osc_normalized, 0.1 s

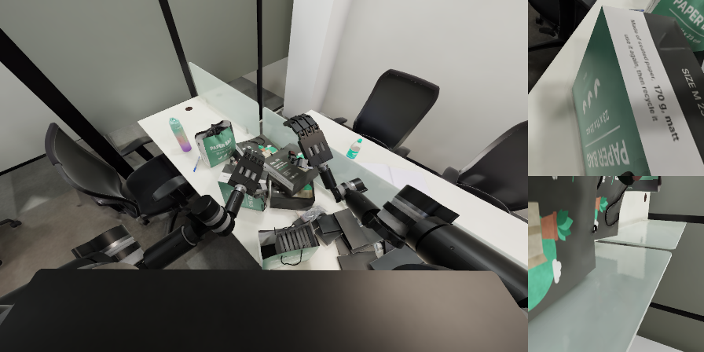R 758 -138 328, 28 96 -6, 93 -25 28, 102, tips -35 86 166, 27 196 216, 24 223 192, 24 241 160. L 586 69 245, 29 -64 -71, -86 -49 9, 122, tips -34 -91 164, 68 -223 214, 65 -250 188, 62 -267 155. Base. Camera 113 1 948, 59 0 -81, 0 -100 0

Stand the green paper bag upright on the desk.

[0.000, 0.000, 0.000, 0.000, 0.000, 0.000, -0.75, 0.000, 0.000, 0.000, 0.000, 0.000, 0.000, 0.000, 0.000, 0.000, 0.000, 0.000, 0.000, 0.003, 0.001, -0.014, 0.000, 0.000, 0.000, -1.00, 0.000, 0.000, 0.000, 0.000, 0.000, 0.000, 0.000, 0.000, 0.000, 0.000, 0.000, 0.000, 0.000, 0.000, 0.000]
